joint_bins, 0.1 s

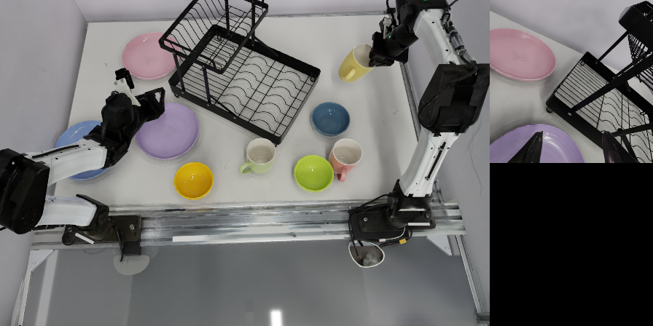R joints -3 114 102 -67 -13 10, 427 -378 159, 20 22 -96, 16 96 25, 6. L joints -26 75 24 29 -7 -36, 348 252 160, 88 -30 -36, -9 -86 50, 57. Camera -240 3 1009, 40 0 -92, -4 -100 -2

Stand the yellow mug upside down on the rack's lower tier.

130 124 122 137 120 133 0 122 125 133 121 127 118 148
